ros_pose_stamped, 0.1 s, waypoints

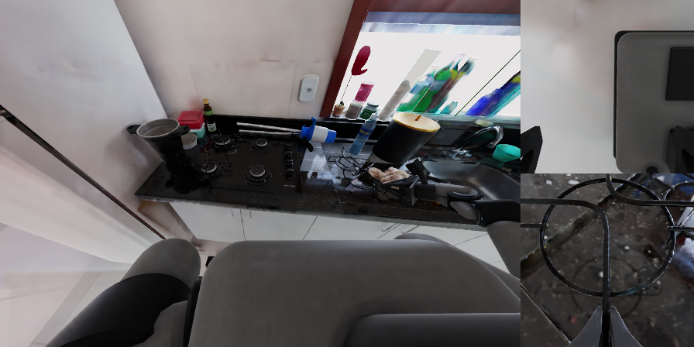R 418 -439 90, 66 47 -59, 59 -81 1, 5. L 164 265 -324, 18 1 -98, 0 -100 -1, 89. Base. Camera 60 61 527, 70 -2 -72, -1 -100 2
right_pose: {position: {x: 0.4178, y: -0.4388, z: 0.0901}, orientation: {x: -0.847, y: -0.279, z: -0.433, w: 0.134}}
right_gripper: {position: 0.0047}
left_pose: {position: {x: 0.1644, y: 0.2648, z: -0.3237}, orientation: {x: -0.996, y: 0.001, z: -0.089, w: 0.005}}
left_gripper: {position: 0.0890}
base: {forward: 0.0000, left: 0.0000, turn_left: 0.000}

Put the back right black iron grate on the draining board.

right_pose: {position: {x: 0.4120, y: -0.4453, z: 0.0724}, orientation: {x: -0.839, y: -0.297, z: -0.430, w: 0.150}}
right_gripper: {position: 0.0000}
left_pose: {position: {x: 0.1640, y: 0.2648, z: -0.3236}, orientation: {x: -0.996, y: 0.001, z: -0.087, w: 0.002}}
left_gripper: {position: 0.0889}
base: {forward: -0.0001, left: 0.0000, turn_left: 0.000}
